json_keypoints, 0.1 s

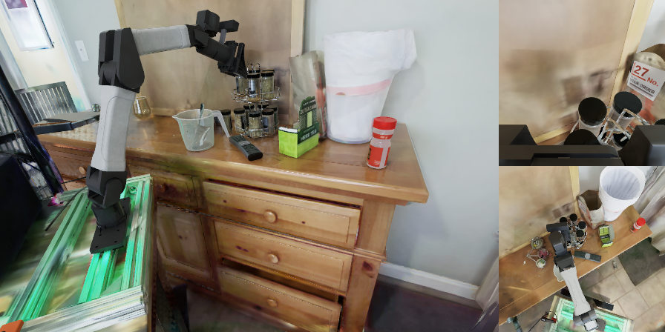R 477 333 216, 83 38 -42, 42 -91 0, 41. Camera 207 -587 340, 25 85 -47, 95 -32 -7
{"arm": {"points": [377.5, 287.8, 266.5, 464.0, 360.9, 216.3, 489.5, 305.4, 216.6]}}

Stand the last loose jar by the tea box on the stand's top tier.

{"arm": {"points": [373.1, 284.8, 268.6, 468.2, 339.1, 218.4, 476.5, 321.0, 218.5]}}
